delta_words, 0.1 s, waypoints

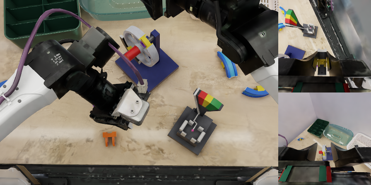R 21 458 383, -64 25 72, 76 10 64, 54. L -30 632 156, 66 65 -37, -44 -6 -90, 30. Camera 848, -1 94 33, 100 1 0

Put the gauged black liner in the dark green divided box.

R left 12 down 13 tipaway 1 ccw 1 tipright 3 open 1 L left 18 down 2 away 21 tipnear 1 tipright 3 close 13
